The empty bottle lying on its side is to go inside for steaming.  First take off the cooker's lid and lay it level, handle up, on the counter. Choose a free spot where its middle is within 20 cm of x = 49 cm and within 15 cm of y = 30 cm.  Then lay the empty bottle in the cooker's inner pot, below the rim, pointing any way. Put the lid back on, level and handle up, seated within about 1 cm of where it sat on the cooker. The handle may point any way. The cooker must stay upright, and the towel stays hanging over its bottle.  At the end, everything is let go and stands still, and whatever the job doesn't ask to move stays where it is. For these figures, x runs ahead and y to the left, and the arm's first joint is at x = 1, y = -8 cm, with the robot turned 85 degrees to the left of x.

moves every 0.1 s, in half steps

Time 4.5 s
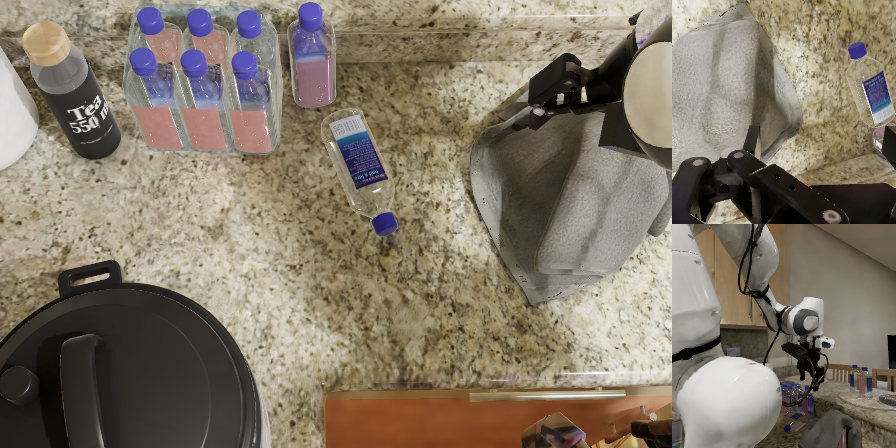C566 R562679348476596510404475512089e614570237

R475492485499498498500
R449484472499496496500
R430476461499496496500
R418466454498496494500
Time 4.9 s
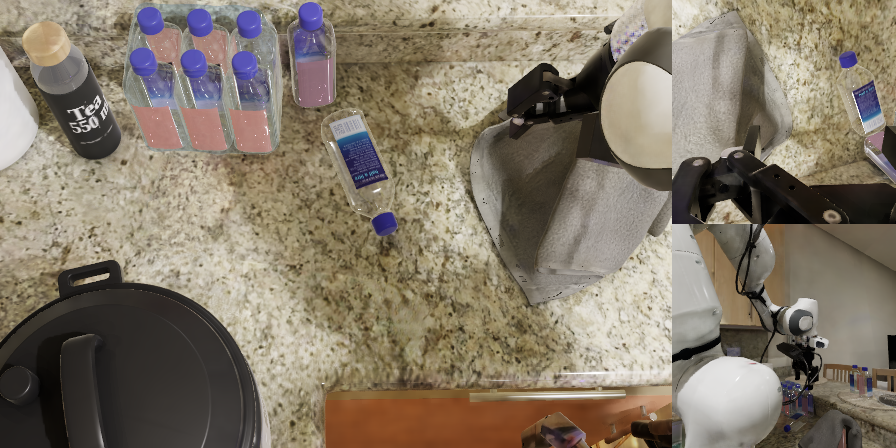C566 R556678345477597510403476509089e614571236

R419460451498496494500
R423458451497496492500
R426458451497496492500
R426458451496498491500
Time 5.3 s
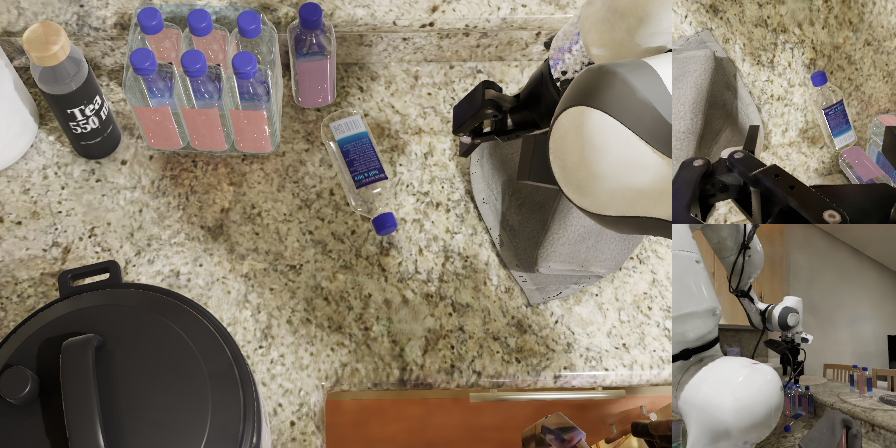C566 R543674338478597509403477506089e613571234

R427460453496498491500
R427460453496498491500
R425462454496496491500
R425462454496496491500
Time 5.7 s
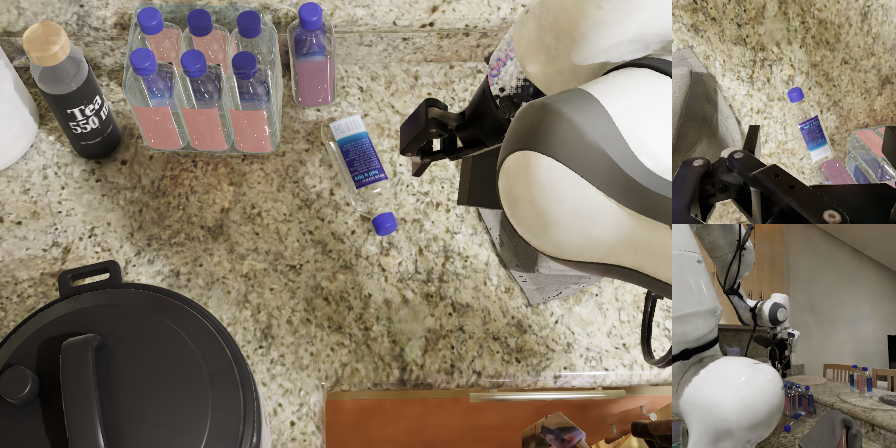C566 R531669330480598507402480503089e612571233

R422464456496496491500
R420466457496496491500
R419468459496498491500
R419470459496498491500
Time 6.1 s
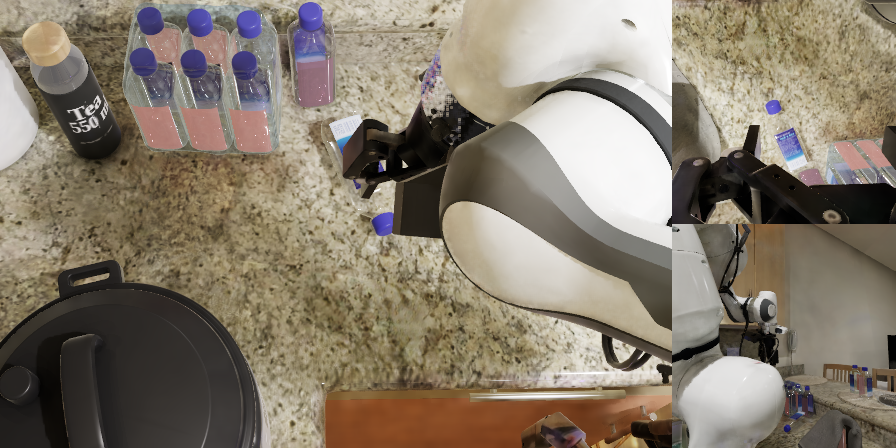C566 R519665323483598507402482500089e610571233

R417472460495496489500
R417472460495496489500
R414474459493496490500
R413474460494498492500
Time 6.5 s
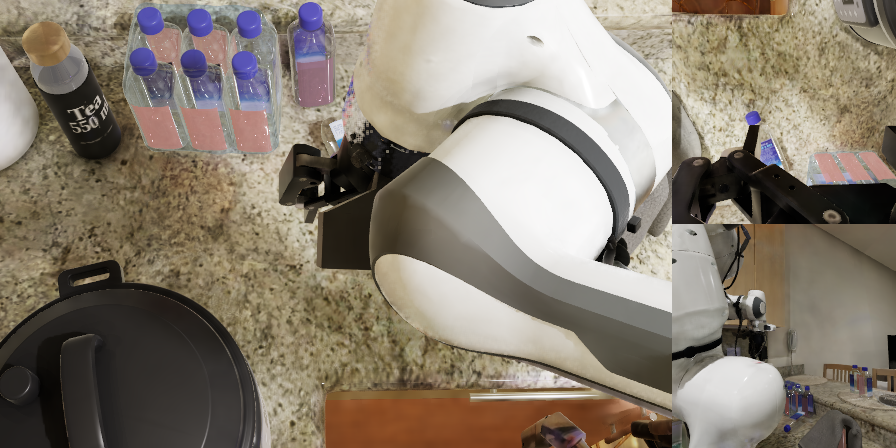C566 R507661316485599506401486497089e607571237

R413476460494498492500
R413478460496496491500
R411478459495496489500
R411478459495496489500
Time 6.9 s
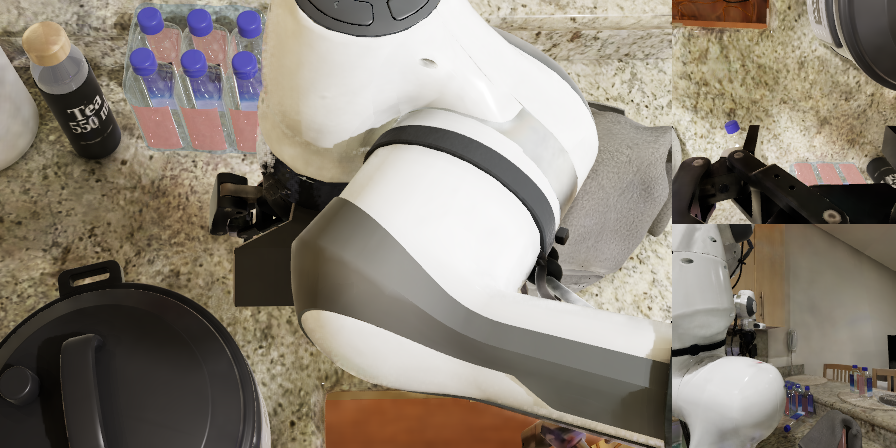C566 R494659309488599505401489494089e603571244

R410480460493498490500
R410482460494498492500
R410484460494498492500
R408486461493498490500
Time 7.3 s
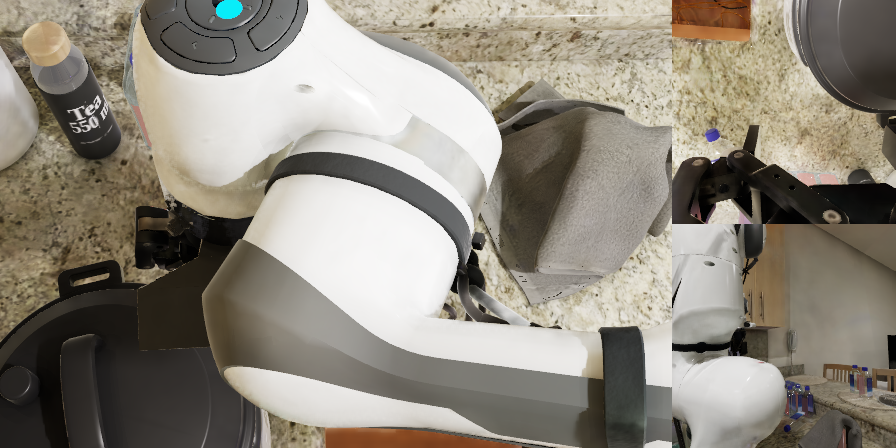C566 R482657302491600504401492491089e598572253

R407486459493498490500
R405486460493498490500
R404490462493498493500
R404492462493498493500
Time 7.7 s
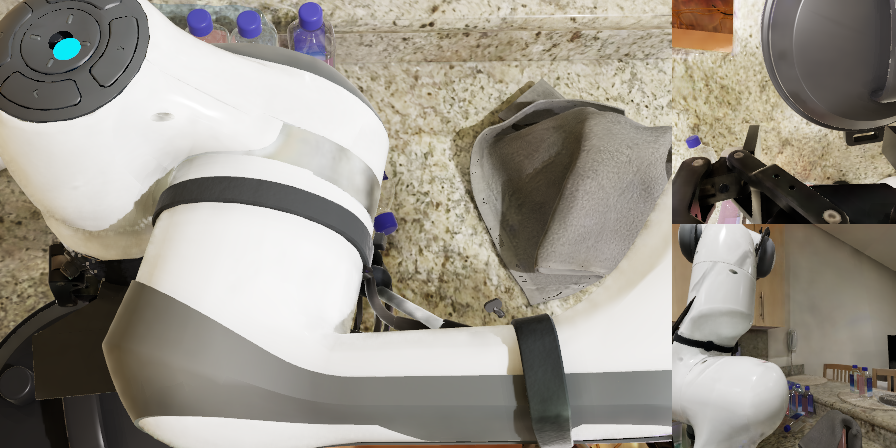C566 R469656294494600503401494488089e590576263

R406494462494498492500
R432494474494500492500
R437494478494500492500
R445494484495500493500
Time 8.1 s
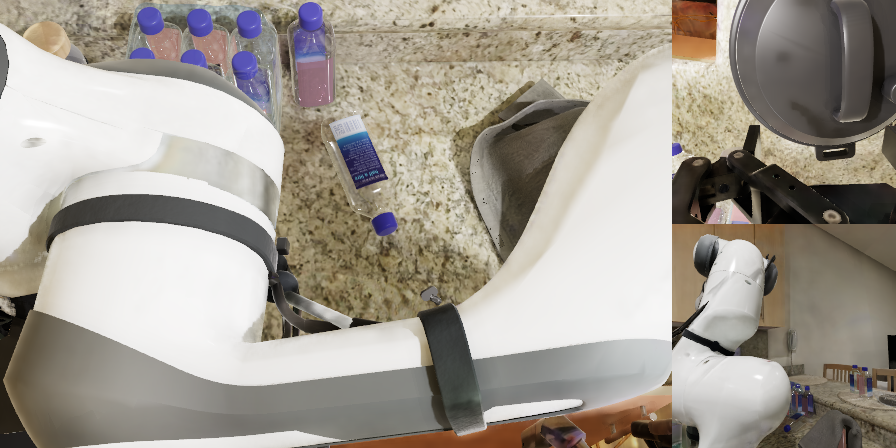C566 R459656288496600501401496486089e581582271

R448494487498500494500
R453496488498502494500
R462496490498502494500
R467496494498502494500
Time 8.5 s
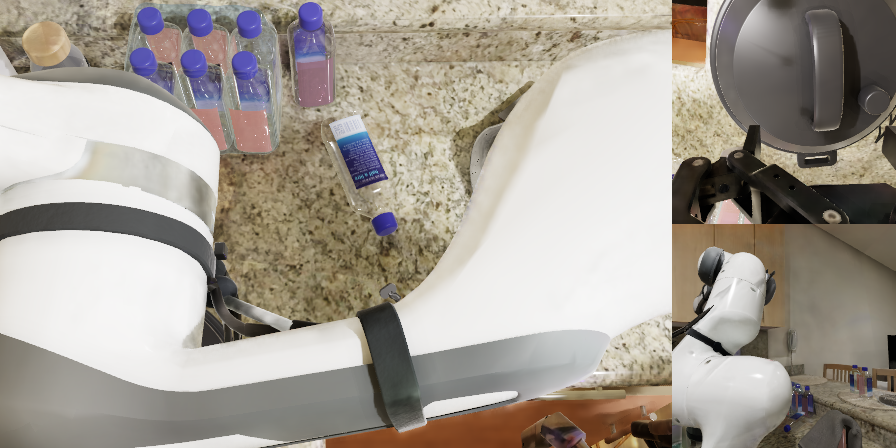C566 R453656285497600500401497484089e574586273

R474496498499502496500
R478496500
R480496499501504494500
R481496501501504494500
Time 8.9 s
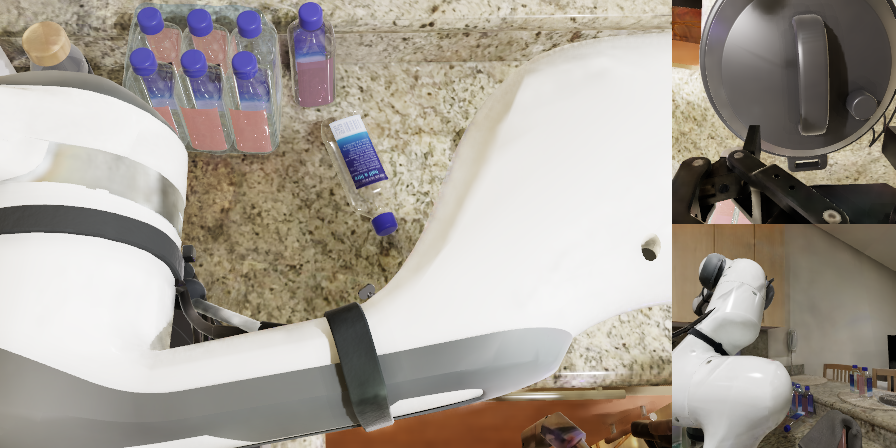C566 R450656284498600499401497483089e571589274

R483496500501504494500
R487496502
R492496506
R497496509
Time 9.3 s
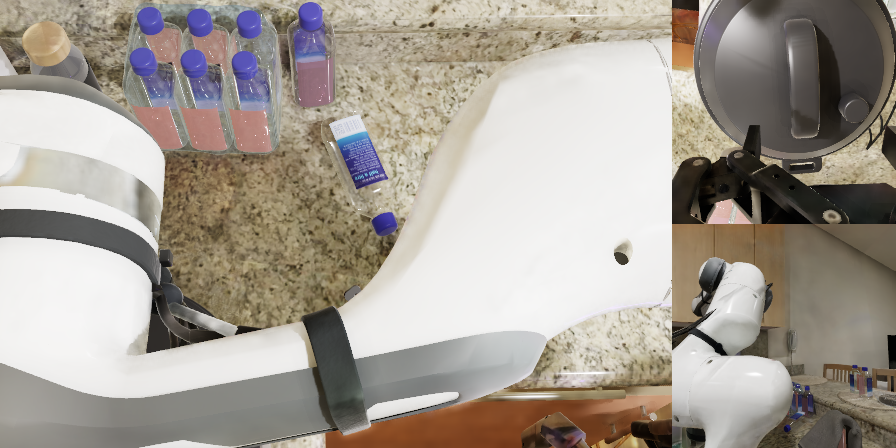C566 R448655283498600498401498483089e569591274

R500496510
R501496509502504496500
R501496509502504496500
R500496507
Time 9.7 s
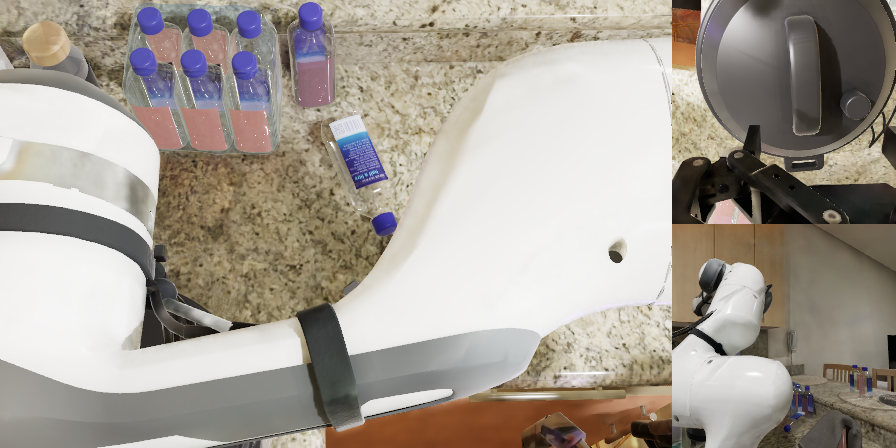C566 R448655283499600499401499484089e568591274

R498498504
hold
hold
hold
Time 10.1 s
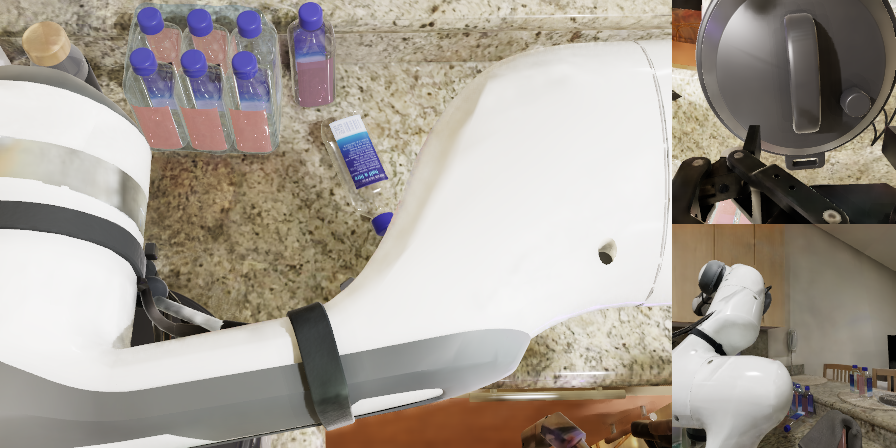C566 R447655284500600499401500485089e567592274

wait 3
R508526487500490500500
R512554475500482500500
R515574465500476500500
R511592470501478502500
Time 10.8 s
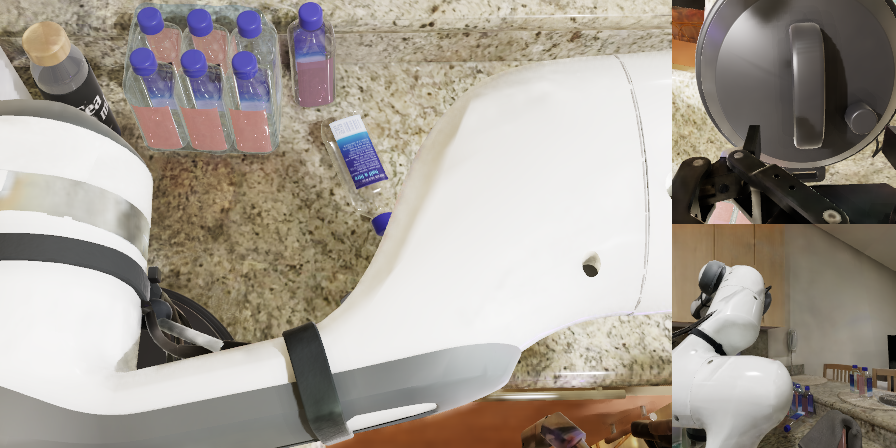C566 R448661281502600499402502480089e567592274

R511598480502484503500
R510602493501490504500
R509580503501492504500
R507552507501494504500
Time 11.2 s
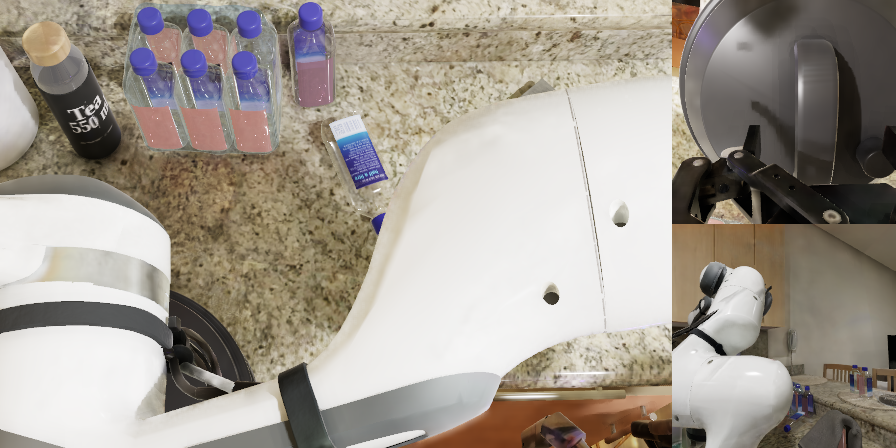C566 R449674278503600499403502477089e567593275

R505524507502496506500
R503506505502496506460
R504500502502496506460
R505500504502496506460
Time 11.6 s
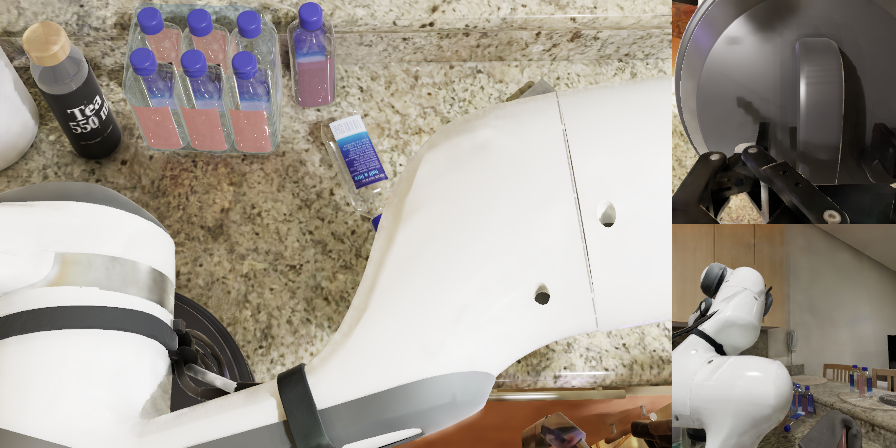C566 R449676279502600499403502476070e567593275

R505500504502496506460
R508500504501496504460
R511500502501496502460
R509498499500496500460
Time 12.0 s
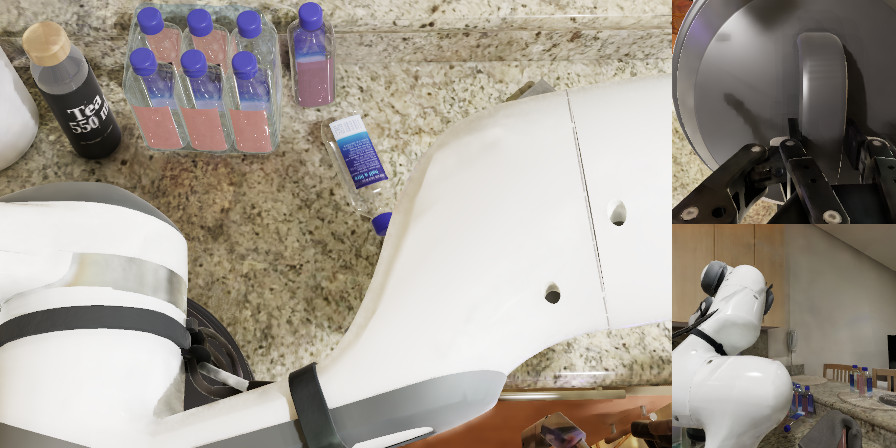C566 R449677280500600500403500475033e568592275

R507498495500498500464
R501498494498500501471
R499498496498500501471
R501500497497500499471
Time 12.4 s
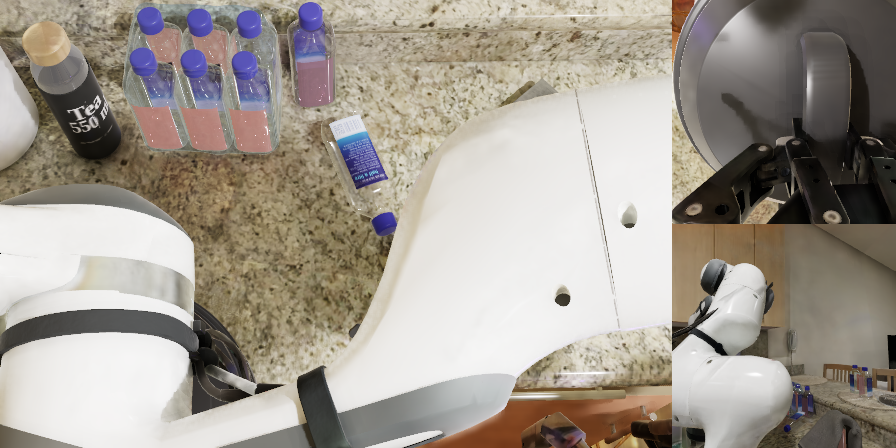C566 R450676280500600500403500474029e569591275

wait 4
R501486497
R501472497
R501448497
R501426497
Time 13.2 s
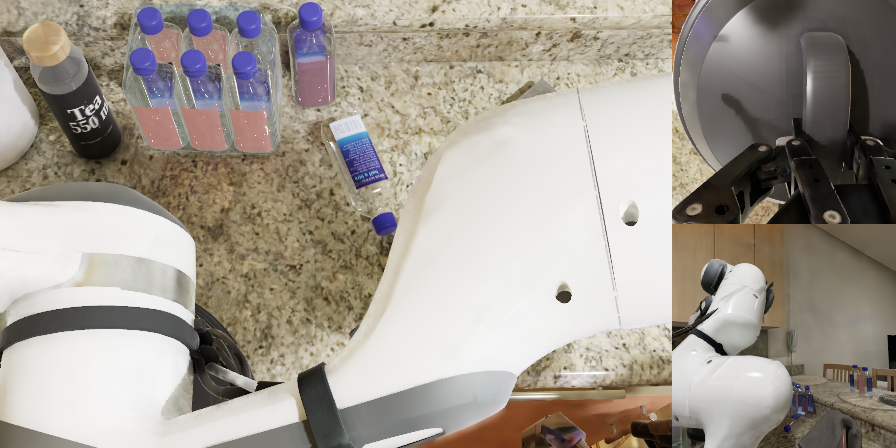C566 R450676279500600500403500474029e569591275

R513402505
R527384515
R554400529503498501490
R573424540503496501490
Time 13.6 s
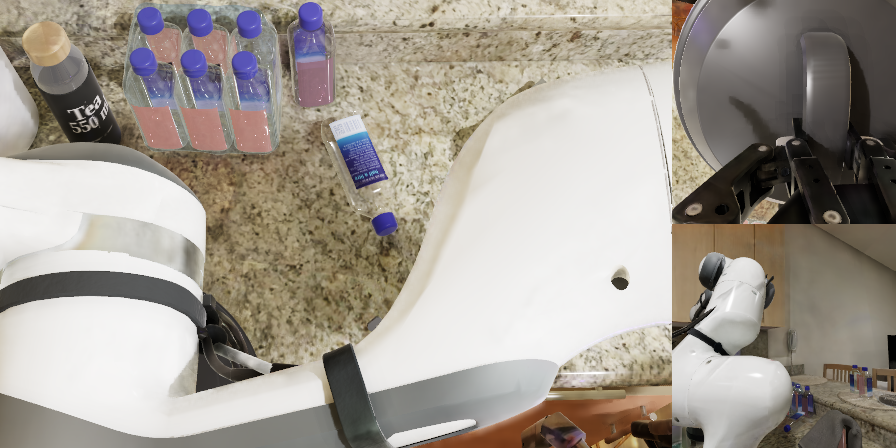C566 R452667280500600498404500474029e572588274

R590450543503494501490
R599470546504494499490
R598476545507494503490
R594476542508494504490
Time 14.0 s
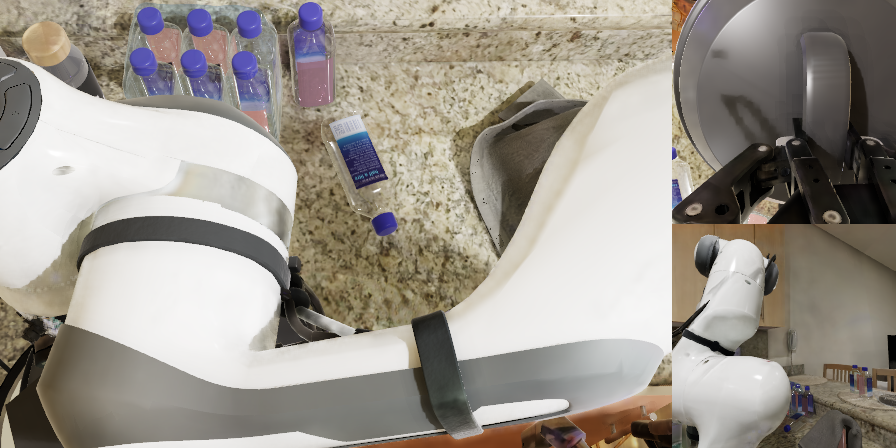C566 R467665287503600496405501470029e583580270

R593474541508494504490
R593470541509494506490
R590468543509494506490
R589466546510494508490
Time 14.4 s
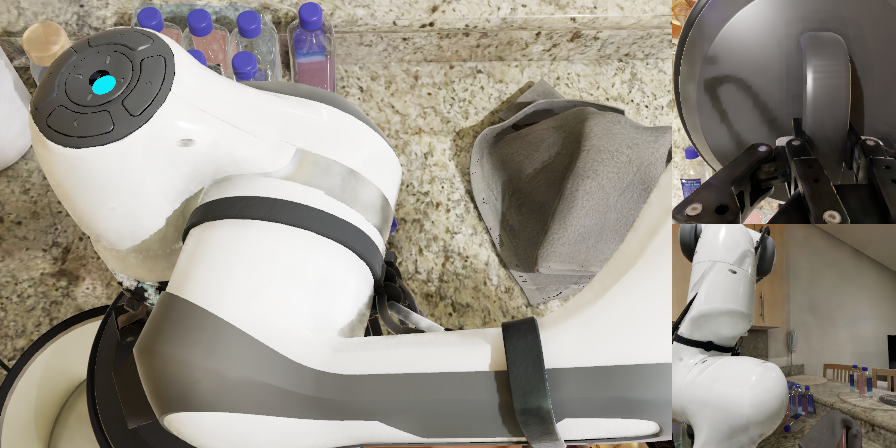C566 R480666291503600495405502467029e591575262

R590464547510494508490
R588462547510494508490
R588462547510494508490
R585462546510494508490
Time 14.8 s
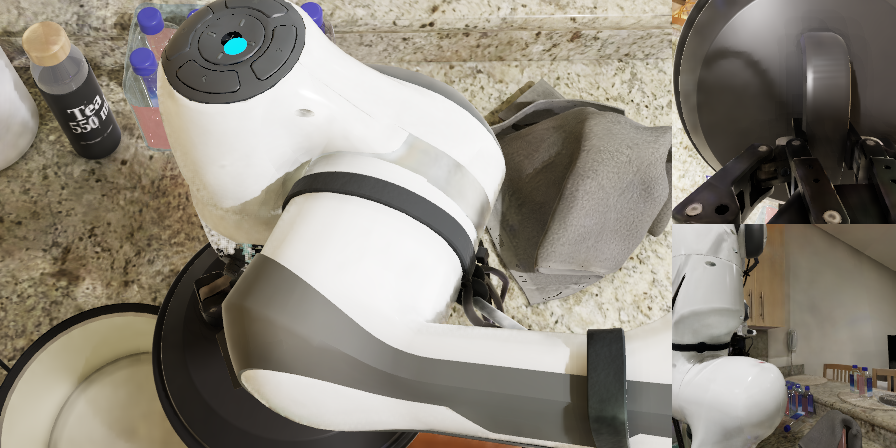C566 R496667298503600496406502465029e599572251

R584462545508494509490
R581470544507492507490
R578478544507492507490
R573484543509490506490
